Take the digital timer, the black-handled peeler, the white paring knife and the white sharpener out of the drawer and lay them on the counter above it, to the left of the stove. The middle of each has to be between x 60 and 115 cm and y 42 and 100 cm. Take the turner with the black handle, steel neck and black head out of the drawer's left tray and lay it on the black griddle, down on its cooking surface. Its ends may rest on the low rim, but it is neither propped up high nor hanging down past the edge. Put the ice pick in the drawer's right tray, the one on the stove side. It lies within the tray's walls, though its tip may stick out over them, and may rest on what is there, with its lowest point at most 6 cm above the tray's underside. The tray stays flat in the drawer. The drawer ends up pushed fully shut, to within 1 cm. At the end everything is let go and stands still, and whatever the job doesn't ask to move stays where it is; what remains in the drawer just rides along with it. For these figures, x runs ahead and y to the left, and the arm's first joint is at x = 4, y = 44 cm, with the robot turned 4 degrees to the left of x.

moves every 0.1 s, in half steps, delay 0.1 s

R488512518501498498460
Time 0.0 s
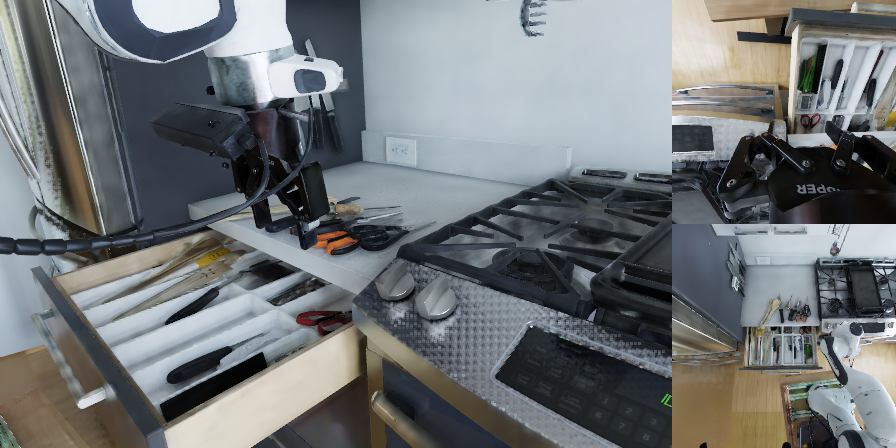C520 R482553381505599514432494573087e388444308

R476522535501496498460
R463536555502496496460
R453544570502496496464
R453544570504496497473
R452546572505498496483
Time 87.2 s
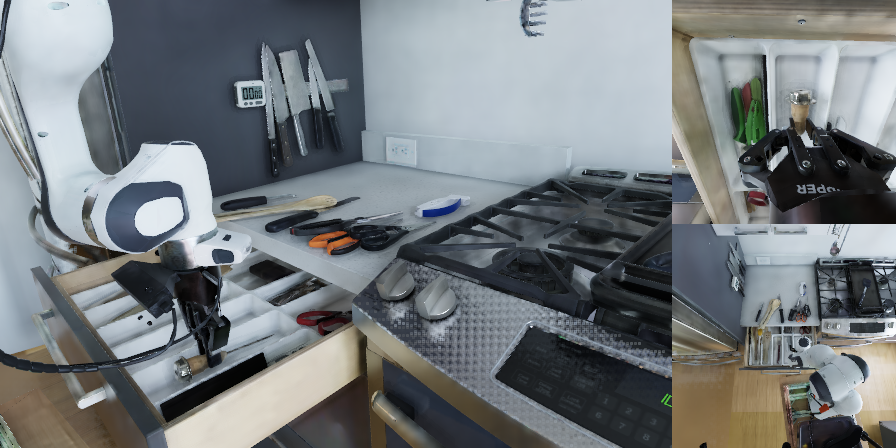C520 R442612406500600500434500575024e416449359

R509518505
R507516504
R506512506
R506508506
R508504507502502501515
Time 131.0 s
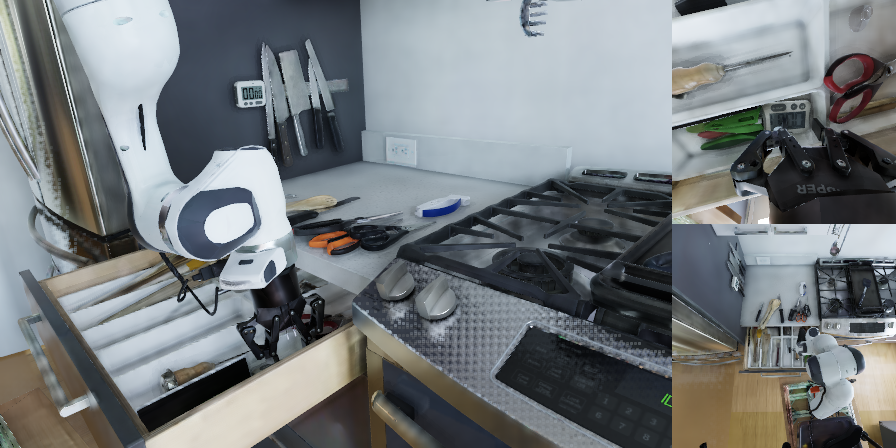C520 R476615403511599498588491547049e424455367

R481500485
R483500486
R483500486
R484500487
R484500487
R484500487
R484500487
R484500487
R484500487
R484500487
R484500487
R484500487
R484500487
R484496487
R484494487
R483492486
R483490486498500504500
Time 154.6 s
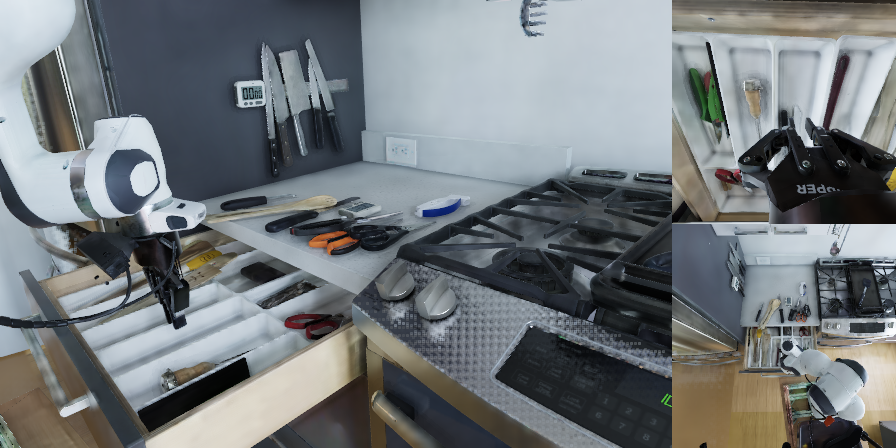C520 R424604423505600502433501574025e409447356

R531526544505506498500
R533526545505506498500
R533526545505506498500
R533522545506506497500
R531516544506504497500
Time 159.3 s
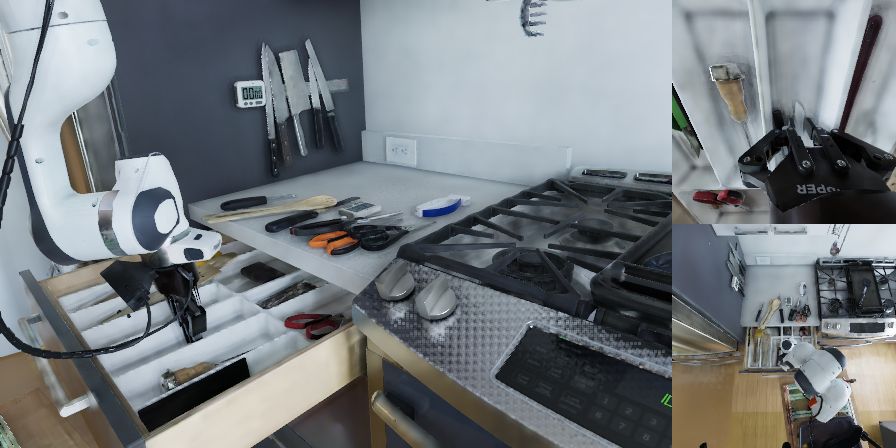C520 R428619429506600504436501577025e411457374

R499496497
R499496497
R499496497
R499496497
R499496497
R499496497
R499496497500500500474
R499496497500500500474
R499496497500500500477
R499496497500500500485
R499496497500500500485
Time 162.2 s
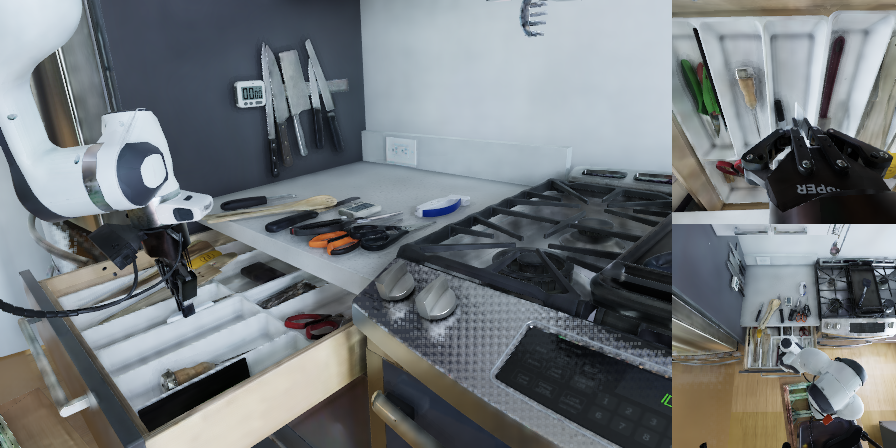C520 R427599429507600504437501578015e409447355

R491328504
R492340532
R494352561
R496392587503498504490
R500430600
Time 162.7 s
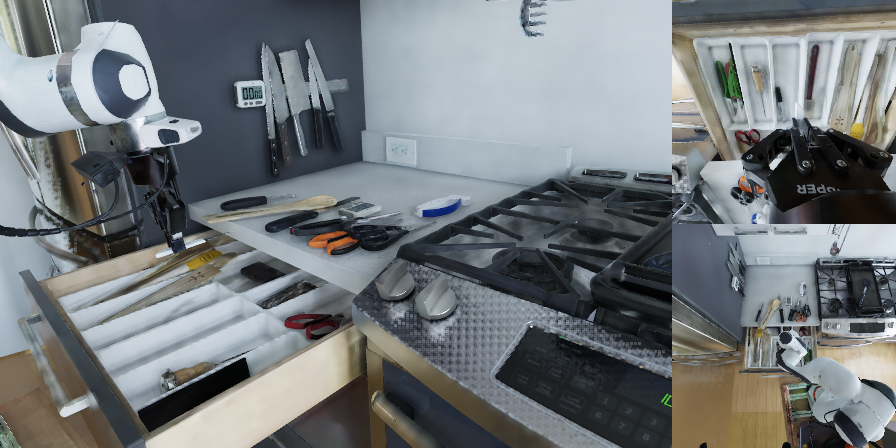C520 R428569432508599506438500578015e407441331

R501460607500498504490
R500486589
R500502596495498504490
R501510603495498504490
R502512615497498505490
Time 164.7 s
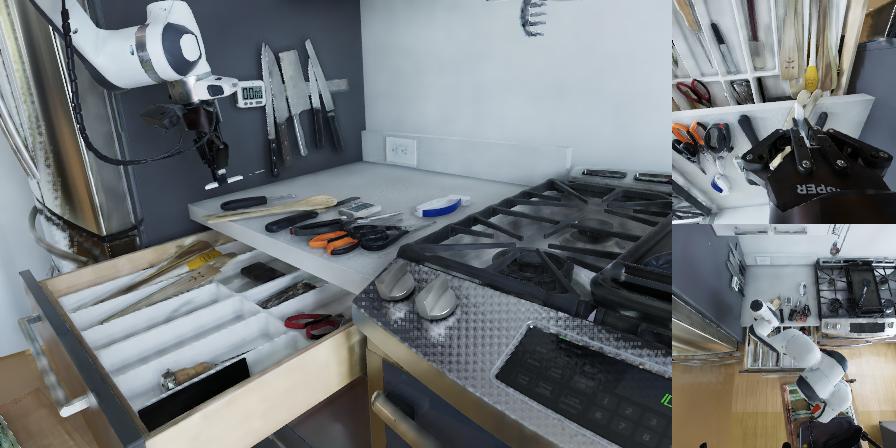C520 R435558491511599512441497580015e409455371

R500524618499498506490
R497526603499498506490
R497530606500498509490
R497532610500498509490
R500530618500498509490
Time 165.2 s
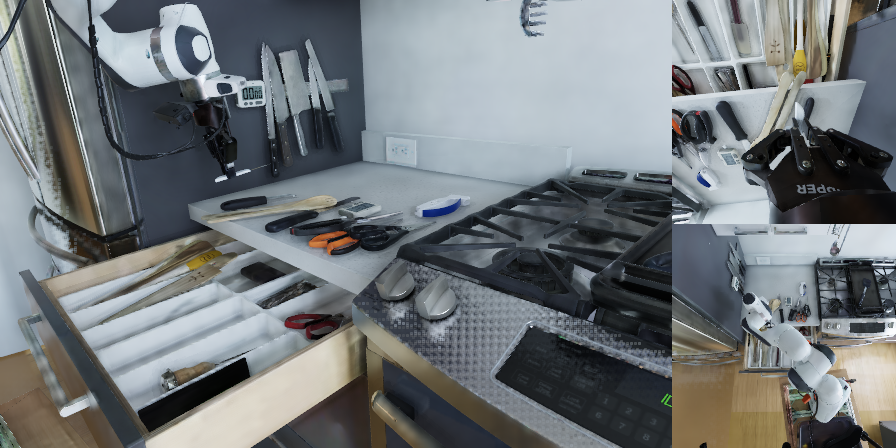C520 R437558506512599513441497581015e410464382

R499530602500498509490
R499546602501498510490
R499562602501498510490
R500566598501498510490
R498580583501498510490
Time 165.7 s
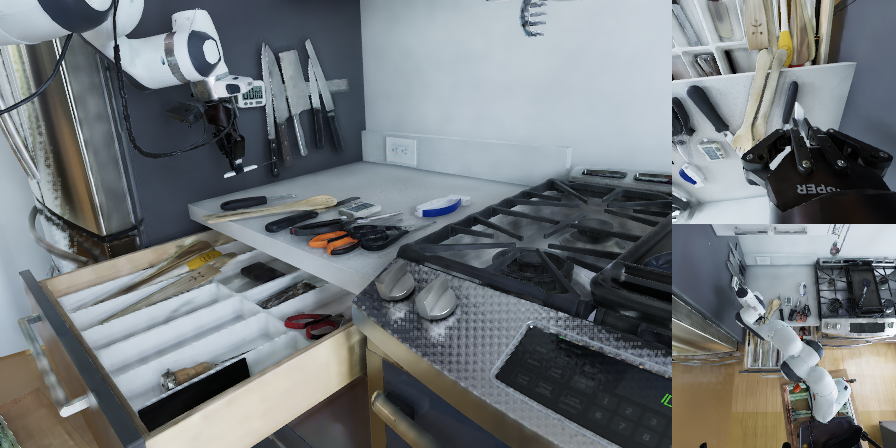C520 R438559520512598513442496581015e411477393

R497586569501498510490
R495578552501498512490
R493572537499498511490
R492564527501498512490
R490556522501498512490
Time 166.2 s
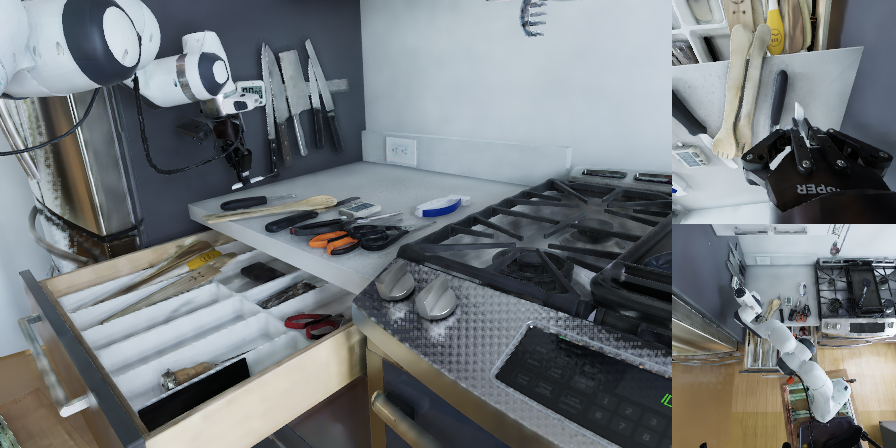C520 R439569529513598514441496581015e412491401

R489552517501498512490
R490550515501498512490
R489548512501498512490
R489548512501498512490
R489548512501498512490
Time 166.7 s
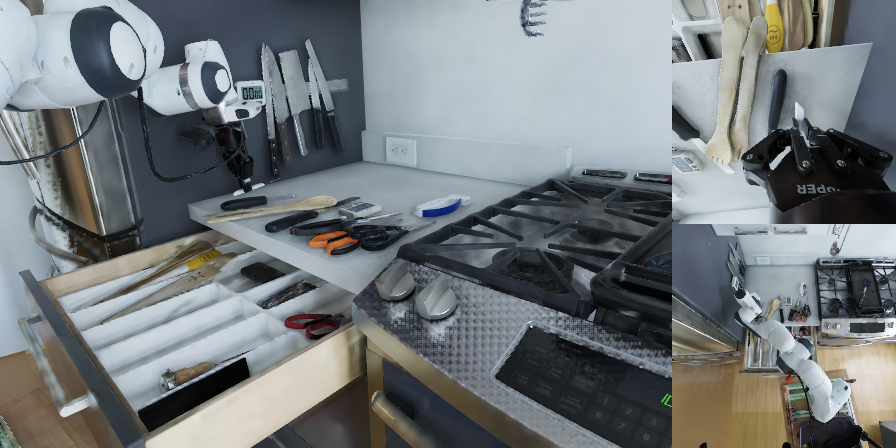C520 R439573530513598513441497581015e412495402

R490546515502498513490
R490544515503498511490
R490540515503498511490
R490536515503498511490
R491534513503498511515
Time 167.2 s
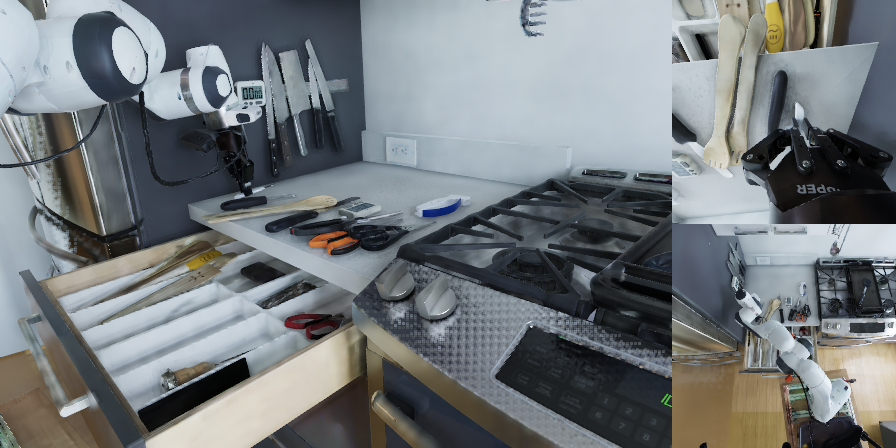C520 R439575530513598512441497581015e413497403

R491532513503498511515
R491532513503498511515
R493530512501498510508
R497522510502498505500
R498512508
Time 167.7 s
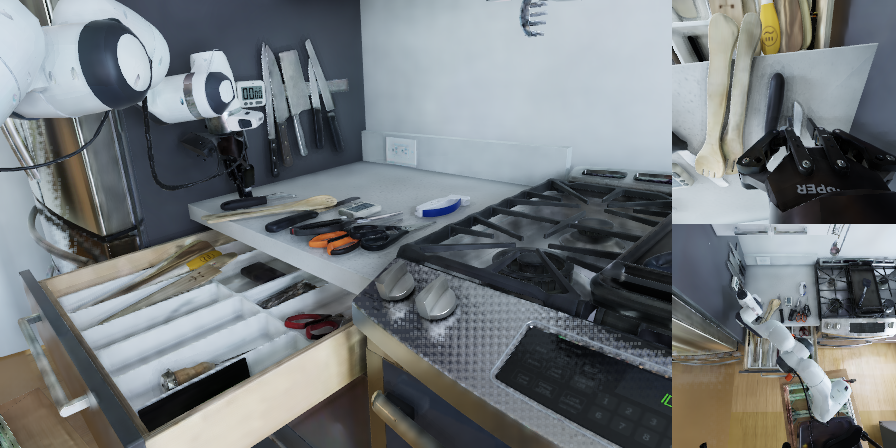C520 R438579530509599513442494581030e413498403

R497502505
hold
hold
R500500496
R500500496
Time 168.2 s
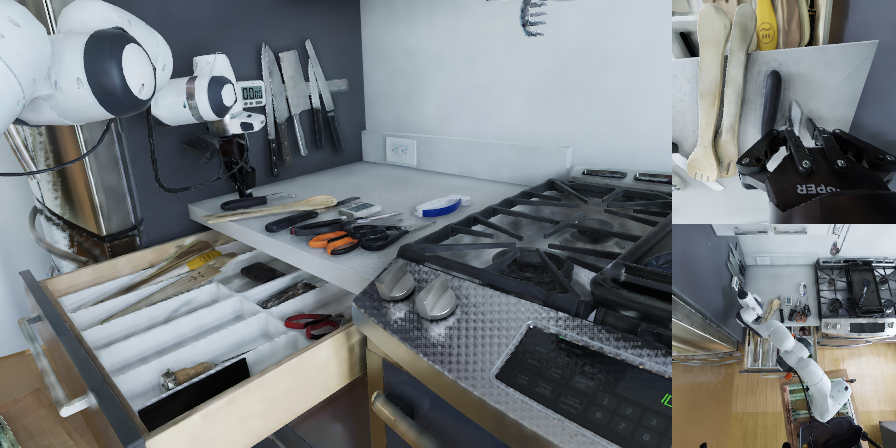C520 R438580532508599514441493581030e414500404

R500500496
R500500496
R500500496
R500500496
R500500496
R500500496
R500500496
R500500496
R500500496
R500500496
R500500496
R500500496
R500500496
R500474496
R498450495
R494412485498500499470
R492378477500500500470
R483392452497498501473
R475420425495498502483
R467452400492496502492
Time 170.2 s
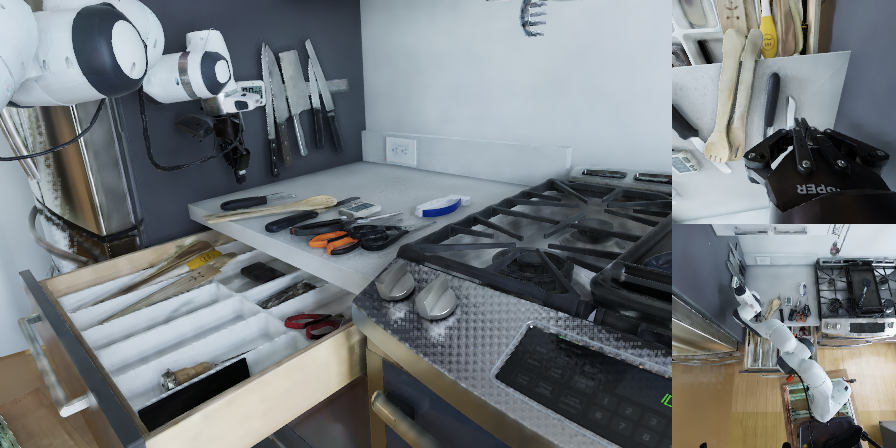C520 R436566530508599514441493580004e413492401

R472474412495496502500
R472486410497496501500
R471490407497496501500
R466492400
R472490417500496500500
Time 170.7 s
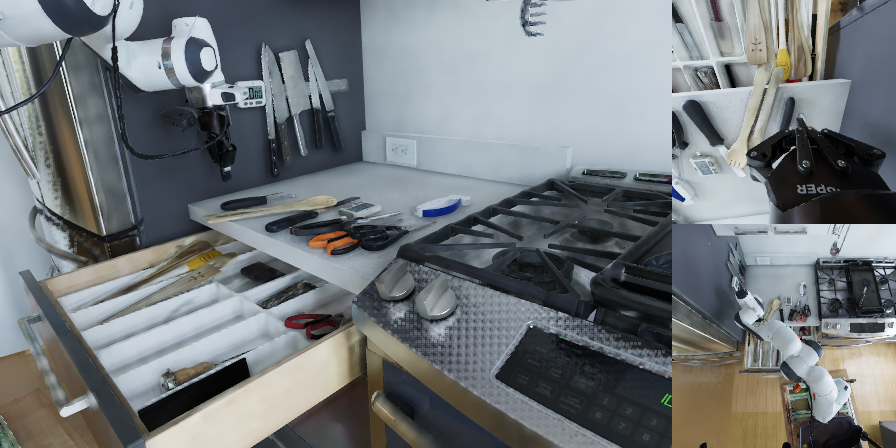C520 R431563515505599509440496580000e410475392

R471486416500496500500
R470484413500496500500
R465486408502494501500
R470484425
R468484424503494499500
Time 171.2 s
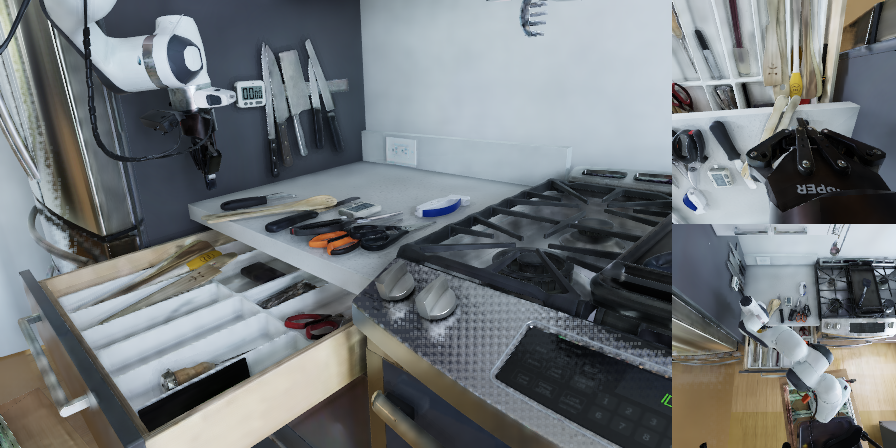C520 R425564500504600505439498579000e408463382

R466484420
R462484416503494499500
R468484433
R467482430503496499500
R467482430503496499500
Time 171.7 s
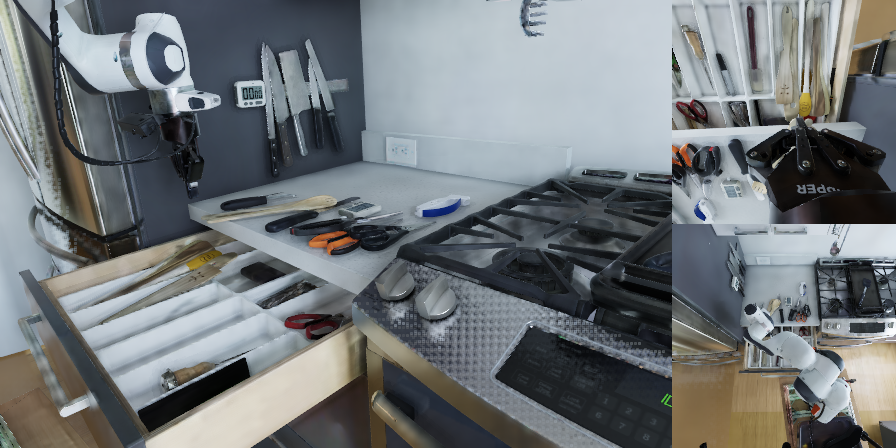C520 R420564484502600502437500578000e407455371

R464482424
R469482440505496498500
R465482438505496498500
R463484434505496498500
R457486429504496500500
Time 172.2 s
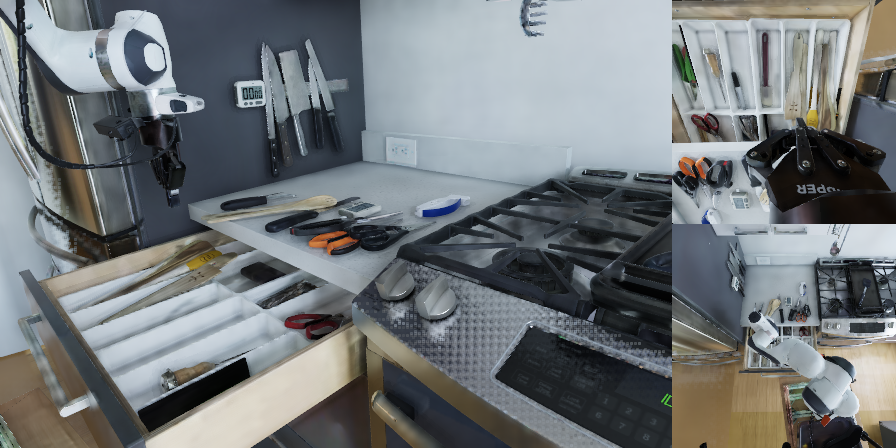C520 R414564470501600499435501576000e405449361

R464484444
R462484445505500498500
R457484445508500498500
R449488438508500498500
R458486452508502498500
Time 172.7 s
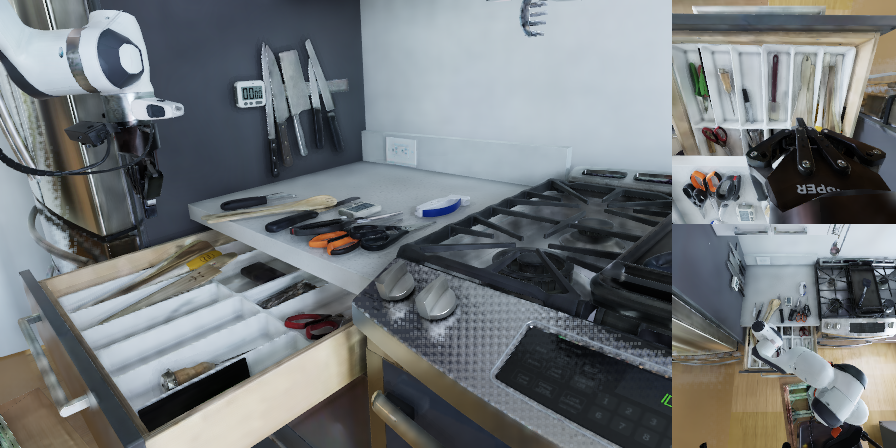C520 R407565456500600496433502574000e404445351

R454488450509502496500
R452488449511502497500
R446490444512502495500
R458488457512502495500
R453488456512502495500
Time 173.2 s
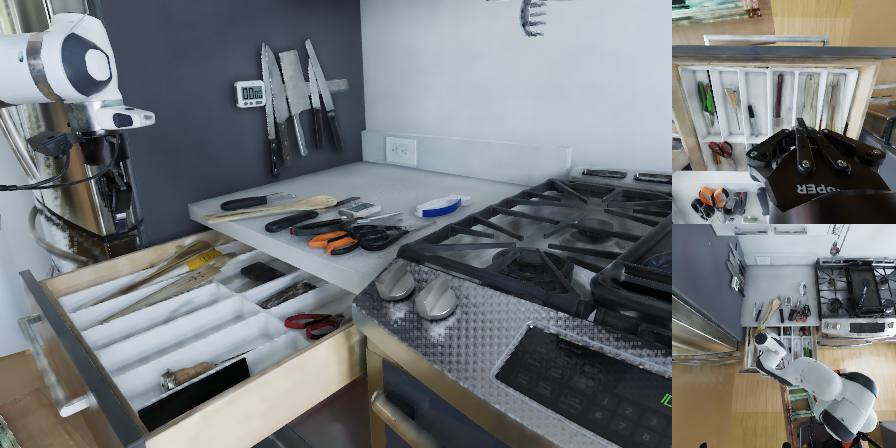C520 R398567443500600496433503574000e403442341

R451488455512502495500
R444492452512502495500
R454490464512502495500
R450490462512502495500
R448490461513502498500
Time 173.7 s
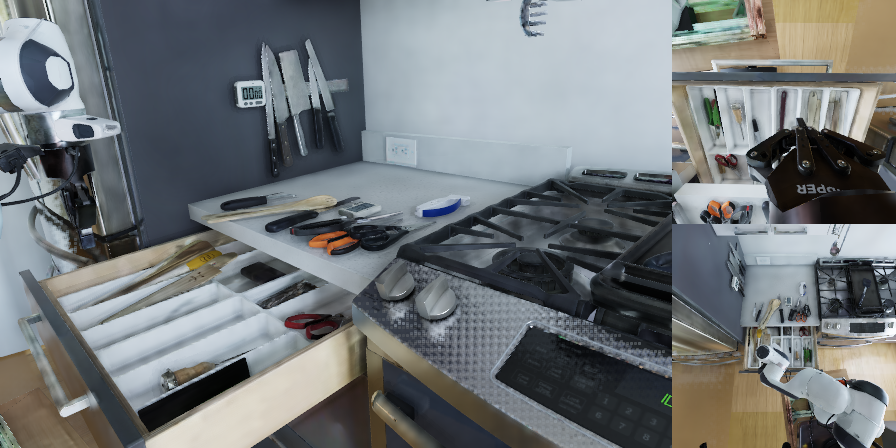C520 R389569431502600497433504574000e402441332

R441492454513502498500
R448490465513502498500
R445490463512502499500
R441490461512502499500
R433492455512502499500
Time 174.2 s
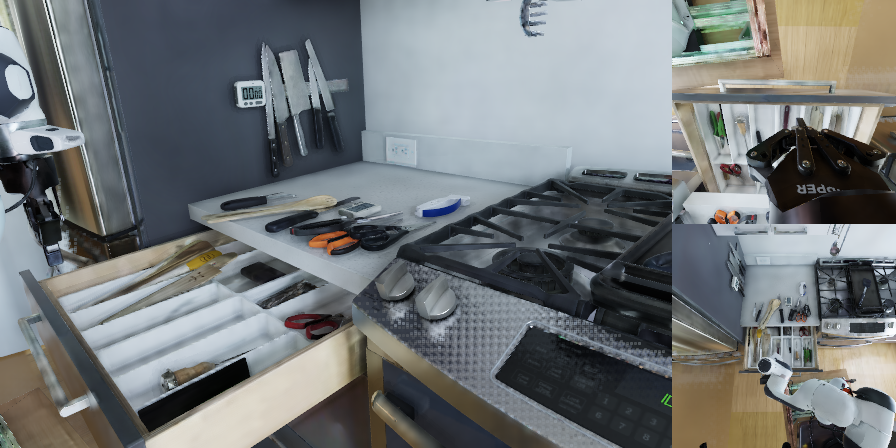C520 R380571419503600497433504574000e401441324

R443490467512502499500
R441492466513502500500
R440496463513502500500
R433500457513502500500
R446496473512502499500
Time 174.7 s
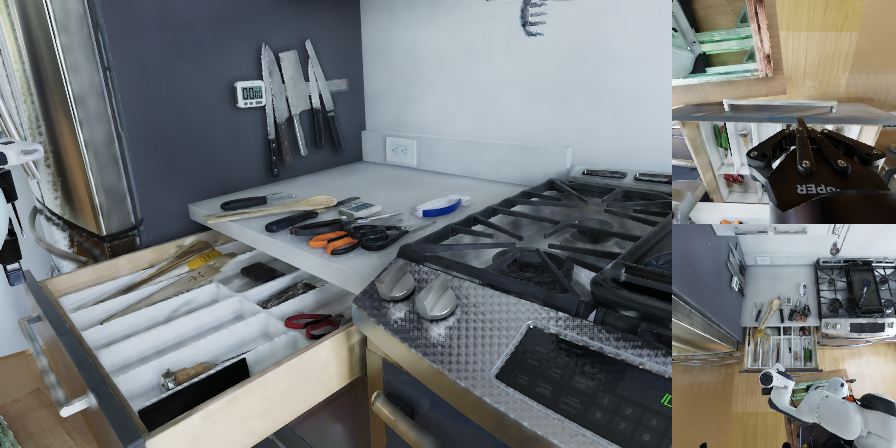C520 R371574408505600498433504574000e400441316

R452512479512502499500
R454528484511502501500
R460526494511502501500
R465544502511502501500
R468560512508502502500
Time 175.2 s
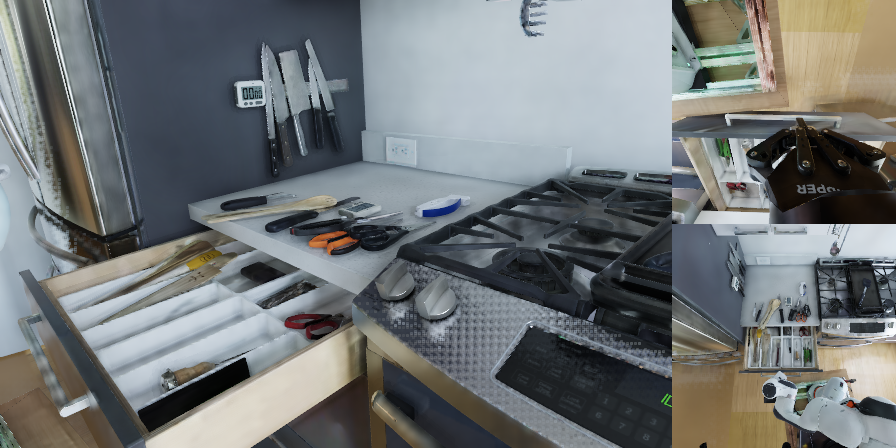C520 R366579400506600501433503574000e399442315

R473578520508502502500
R481590526506502501500
R481568531
R477564531
R473554533
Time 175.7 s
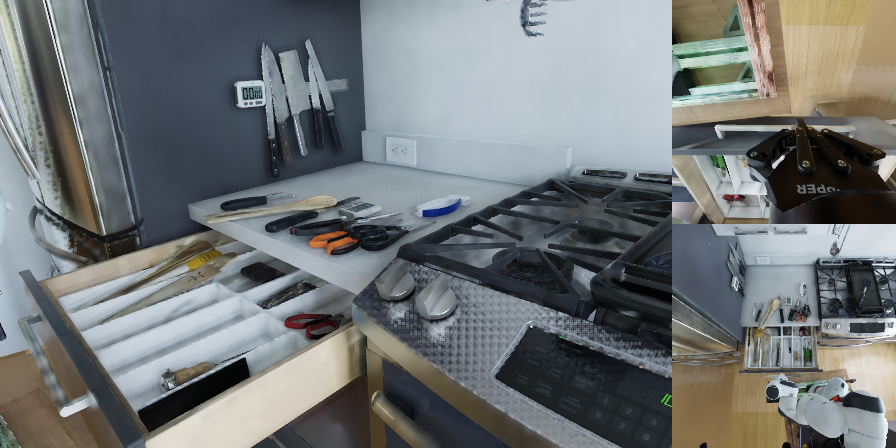C520 R366593398508600503434503575000e395441327

R472550535505500503500
R468540535
R465534536504500505500
R464528537503500506500
R464522537505500507500
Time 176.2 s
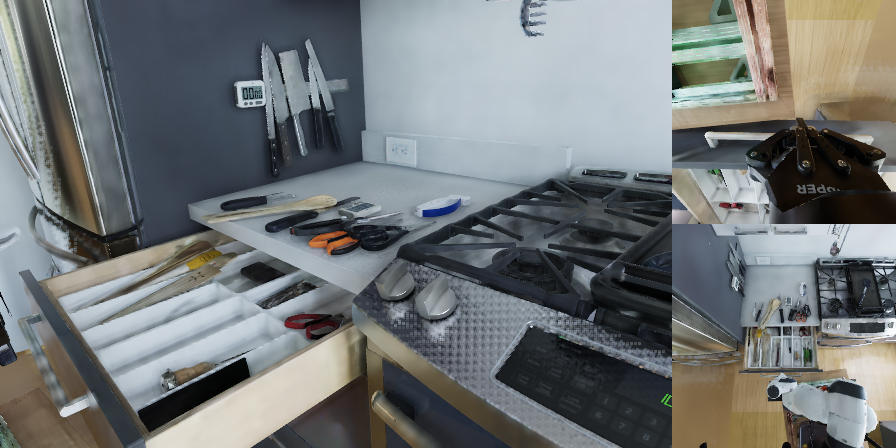C520 R368602398510599504433504574000e394443341

R464520537505502507500
R464518537505502507500
R468518537505502507500
R470518538504502509500
R470514538502502508500
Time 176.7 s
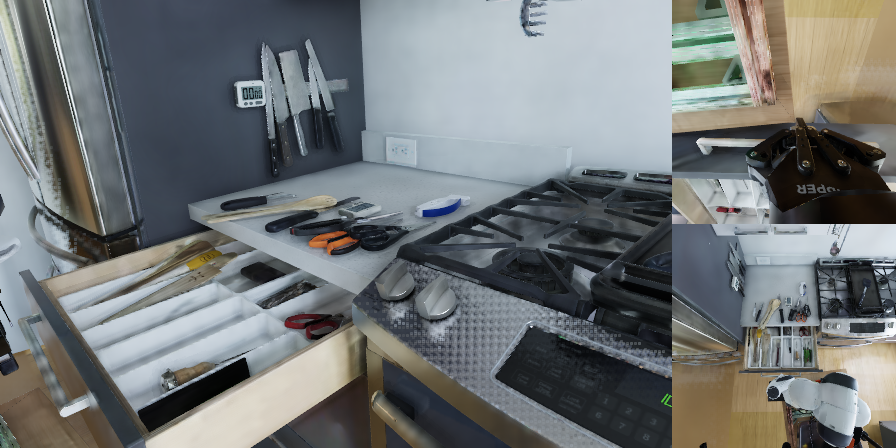C520 R367606398511599505433504574000e396444349

R471508537502500508500
R470502538505500507500
R473498538505500507500
R474498536505500507500
R474496536505500507500
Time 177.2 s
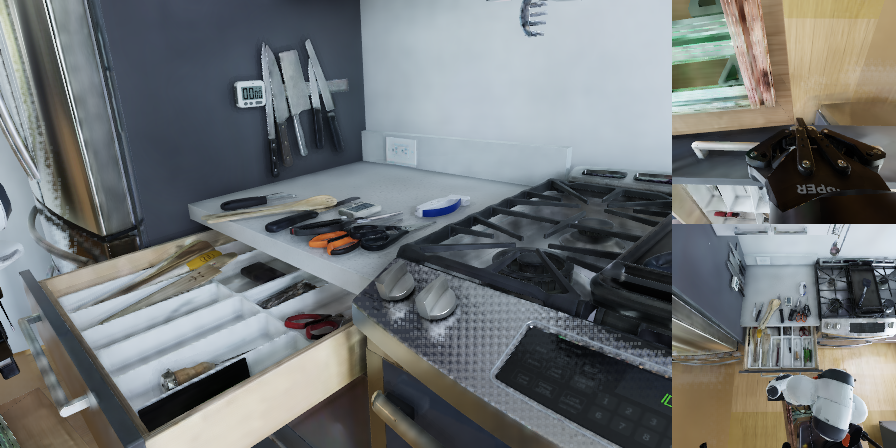C520 R366607399510599504433504574000e396446352

R478498532503500506500
R485500519
R491502509
R496502500
hold
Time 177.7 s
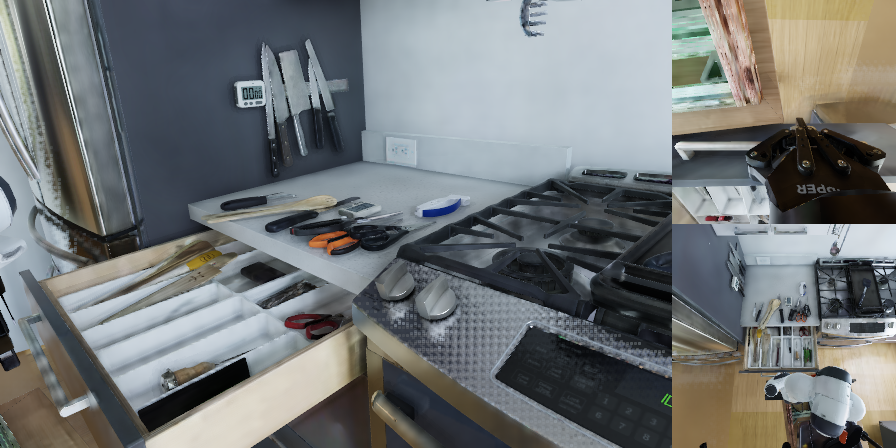C520 R363607403507600506433500575000e397446355

hold
hold
hold
R503496499
R503496499
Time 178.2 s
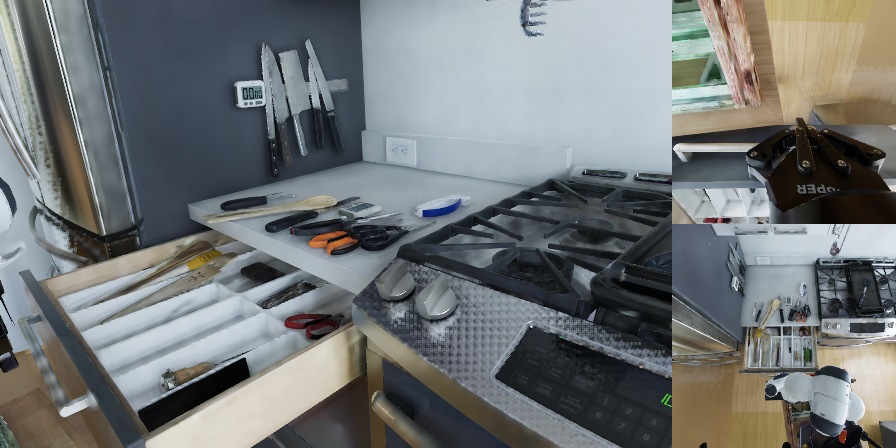C520 R363608403507600505433500574000e397447356

R503496499
R503496499
R503496499
R514496508
R523496517
R534498525
R537498532
R550498545501498498500
R559498555
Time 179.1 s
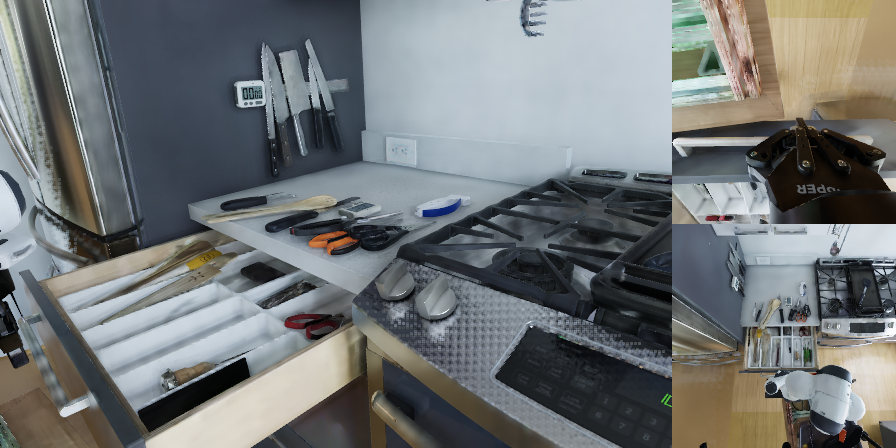C520 R367607406507600506434500575000e398447356

R569500565502498496500
R584500580
R588500582503498495500
R590502585503498495500
R590504585503496495500
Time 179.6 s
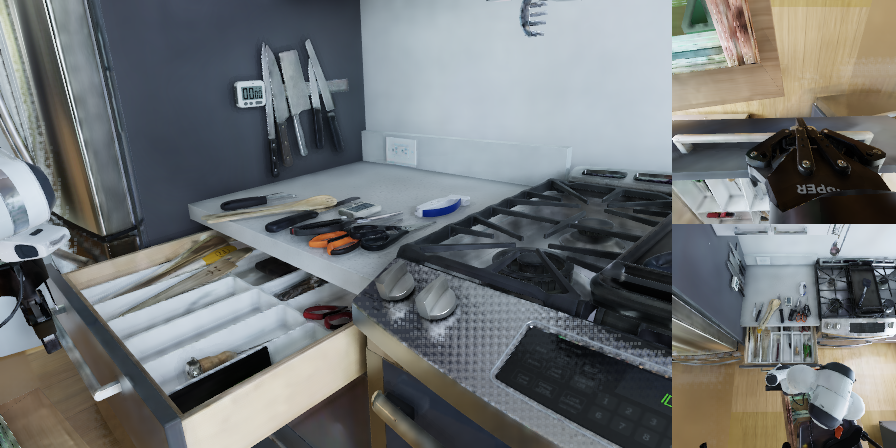C520 R376606414508599507435500576000e401447357

R586506581501496494500
R586506581501496494500
R586508581501496494500
R584508580501496494500
R586508581501496494500
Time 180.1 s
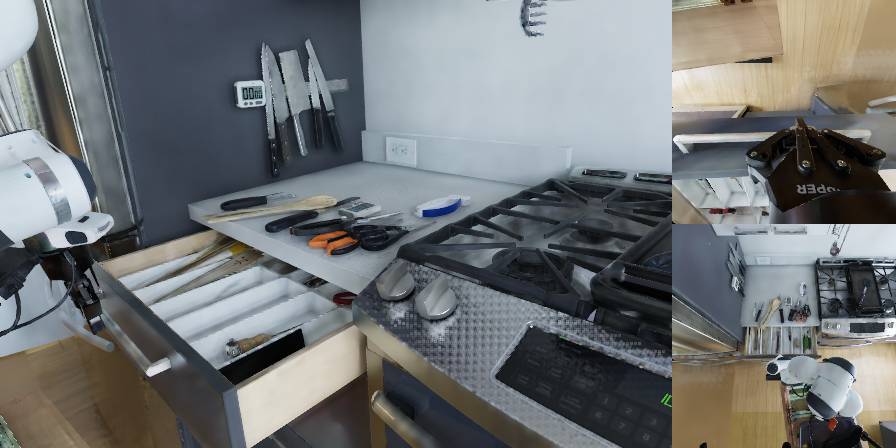C520 R390606426509599510435499576000e406449361

R589508583499496493500
R588508582499496493500
R591508584502496492500
R592508586503496490500
R585508578503496490500
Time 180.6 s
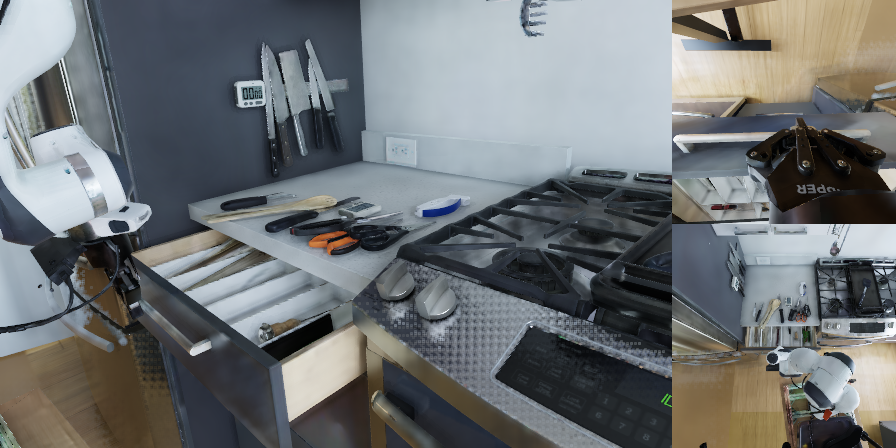C520 R402606437511599511435498576000e410451365

R587508579504496488500
R589508580505496487500
R581508573505496487500
R584508575506496485500
R589508580506496485500
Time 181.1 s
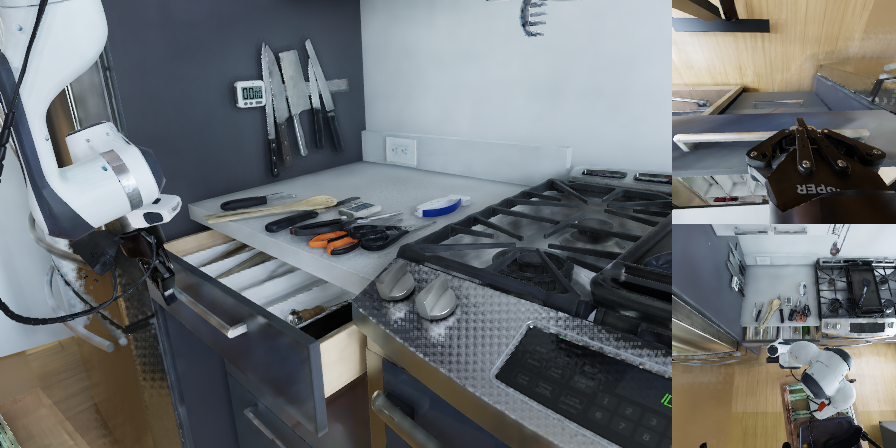C520 R414606448515598515434498576000e414454369

R581508573506498485500
R585508578508500486500
R589508580509500484500
R576508570508500486500
R572508569507500488500
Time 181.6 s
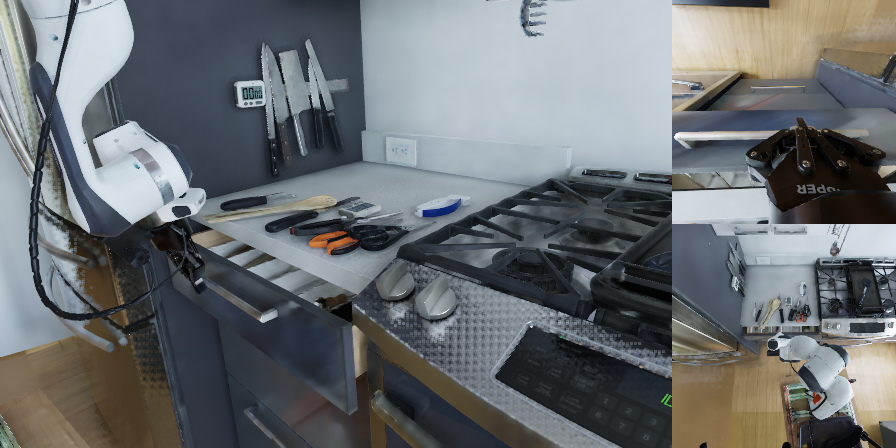C520 R426606459521596520434499575000e416457373

R569508565506498489500
R554510552503498490500
R551510548502498492500
R548510546501496494500
R541510538498496495500
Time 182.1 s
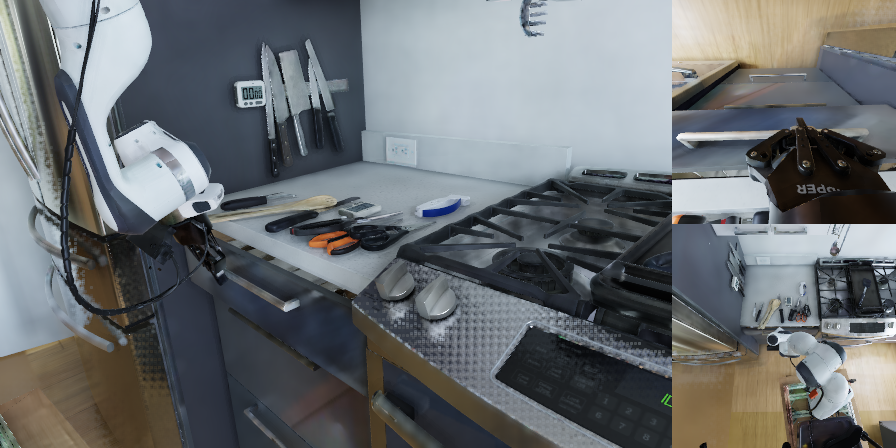C520 R435605466524594523435499576000e418460377

R539510537498496495500
R540510535
R538510534
R537510532
R534510530
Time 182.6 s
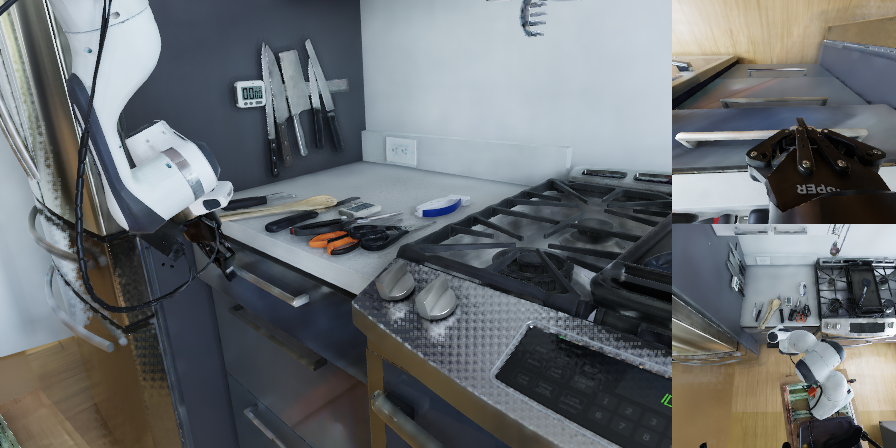C520 R439605470525594524435498576000e420462378

R532510529
R530510528
R531510526
R526510523
R522510519
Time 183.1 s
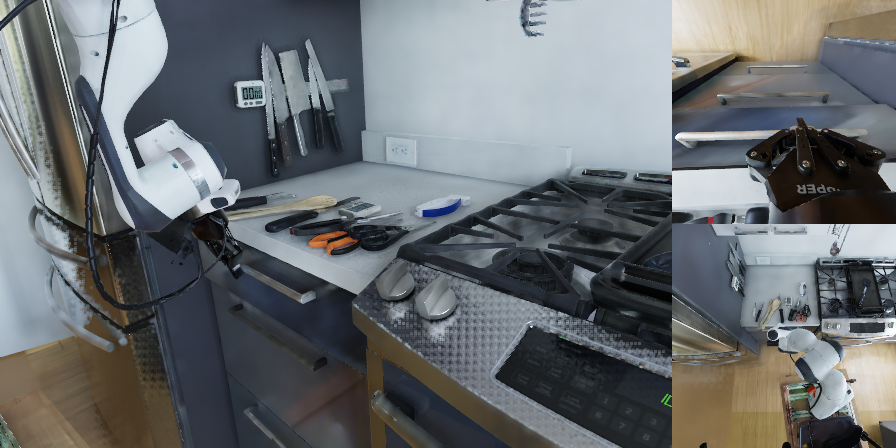C520 R442605473525594524435498576000e421463379

R518510517
R516510513
R516510513
R516510513
R514510512
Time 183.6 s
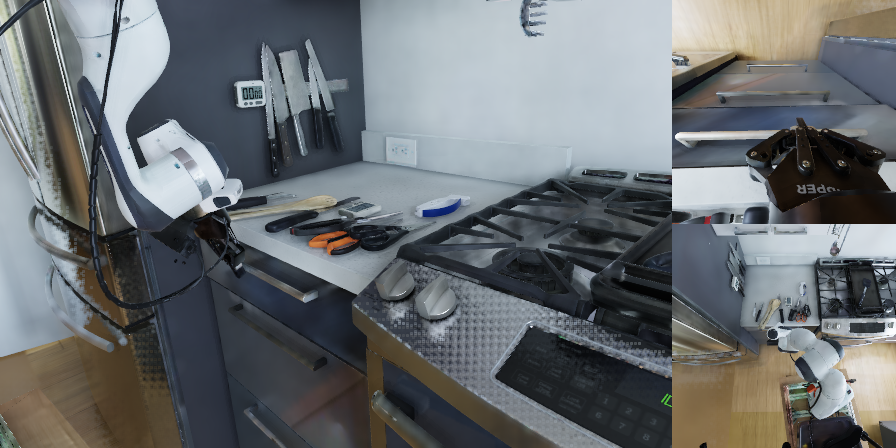C520 R442606474526594524434499575000e421464380

R511508508
R509506505
R506502501
R504500500
R505498498
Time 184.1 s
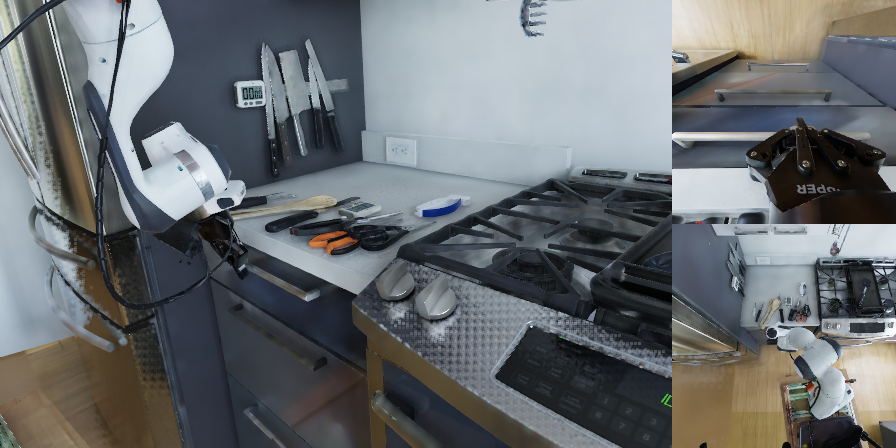C520 R444607475526594523434500575000e422465381

R505496498
R505496498
R505496498
R505496498
R505496498
R505496498
R505496498
R490496485
R474496472
R454486455500500500540
R435478440500500500540
R438478439500500500540
R431462426500500500540
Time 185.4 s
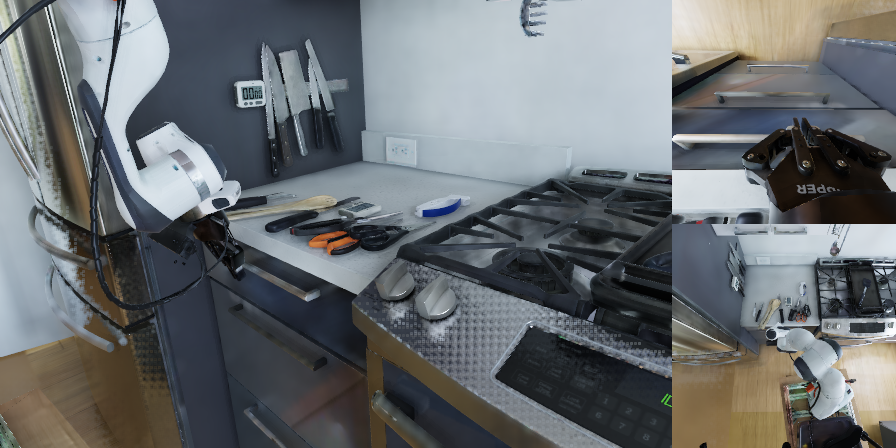C520 R440607474526594523433501574016e420464380

R428450415500502500539
R429446412500502500530
R431446413500502500521
R448460424498504499512
R463476439
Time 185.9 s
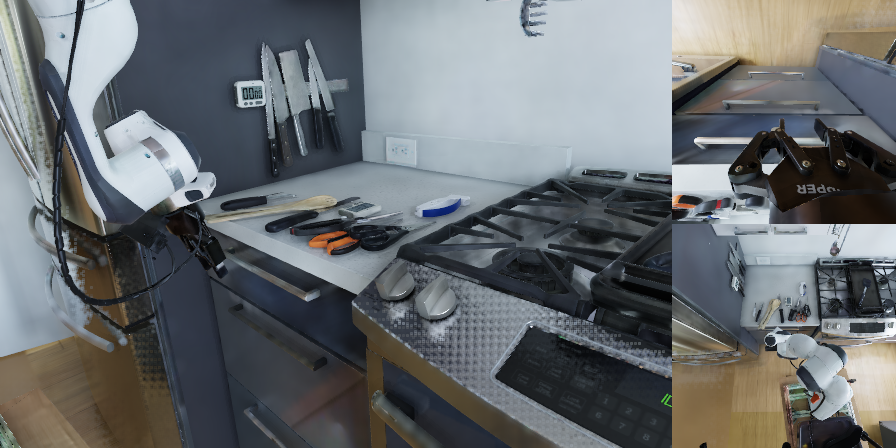C520 R431600467526594524432500574058e415458374

R473488449
R477496458
R477500463
R478500465
R480498469
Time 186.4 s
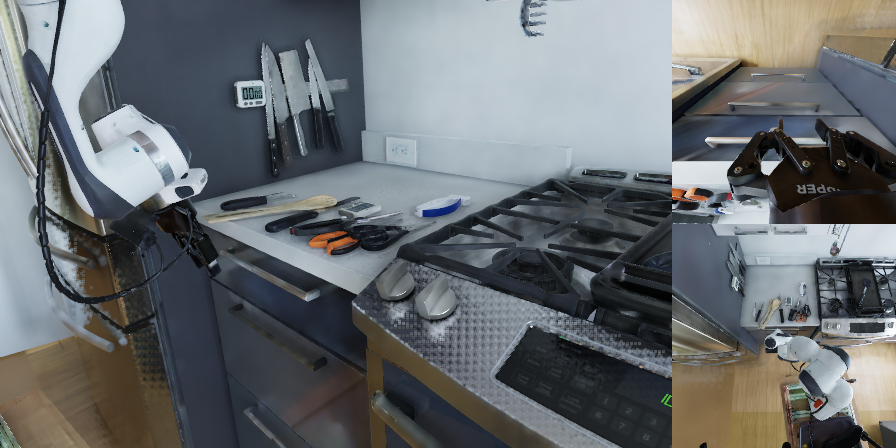C520 R429598463526594523433501574059e414455370

R486496479
R495494488
R500496496
hold
R503502504
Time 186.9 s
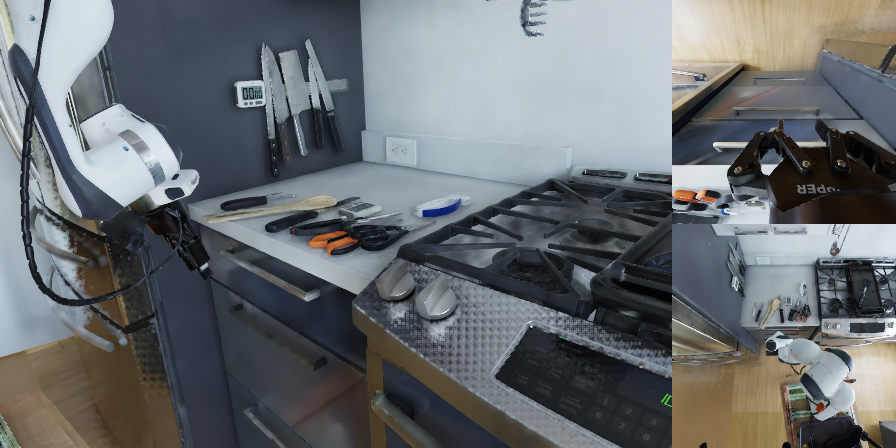C520 R427597459526594522434501575059e412453368

R504504505
R504504505
R504504505
R503504506
R502504505
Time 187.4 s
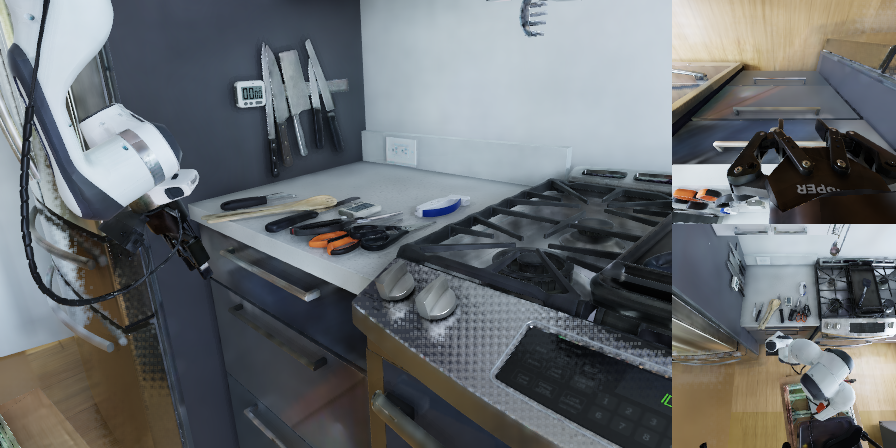C520 R427597459526594522434501575059e412453368

R502504505
R502504505
R502504505
R502504505
R499504506
R500504504
R498504504
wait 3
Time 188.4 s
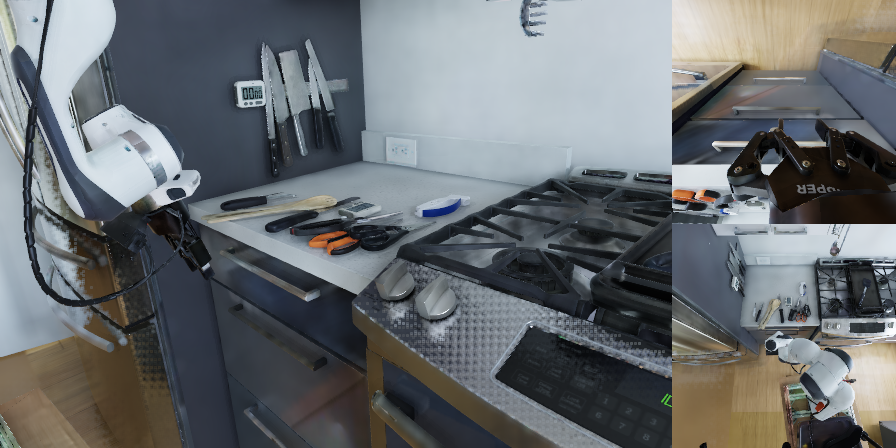C520 R427597460526594522434501575059e413454369

hold
hold
hold
hold
hold
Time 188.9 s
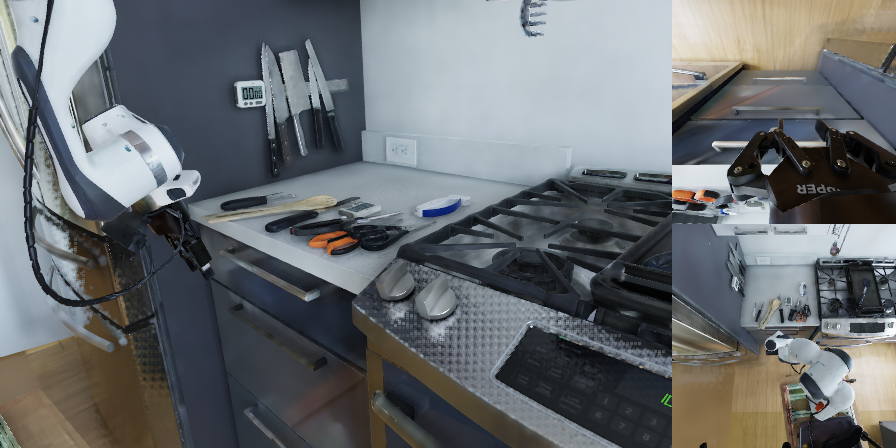C520 R427598460526594522434501575059e413454369

done
